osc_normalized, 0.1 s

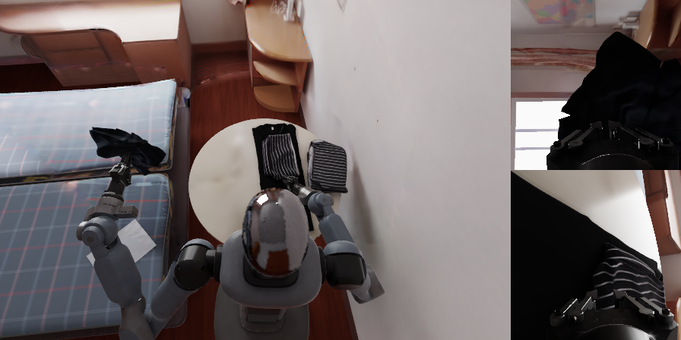R 505 -95 31, 70 46 -54, 58 8 81, 21. L 383 510 441, 100 -3 -3, -4 -2 -100, 10. Camera -128 34 1257, 48 1 -88, 2 -100 0

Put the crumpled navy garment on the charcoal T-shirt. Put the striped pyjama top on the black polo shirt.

[0.000, 0.000, 0.000, 0.000, 0.000, 0.000, 0.57, 0.000, 0.000, 0.000, 0.000, 0.000, 0.000, 1.00]
